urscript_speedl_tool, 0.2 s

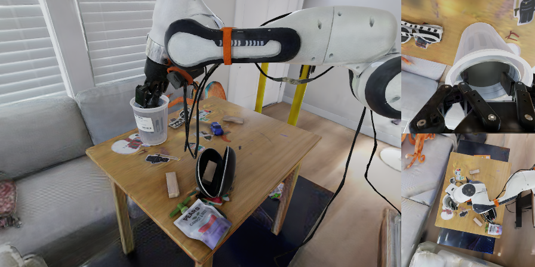R -158 316 657, -33 93 17, -44 1 -90, 57. Camera 436, 0 53 85, 100 -1 0

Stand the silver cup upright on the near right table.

speedl(in_tool([-0.047, 0.000, -0.139, 0.00, -0.25, 0.00]), a=5)
rq_move(91)
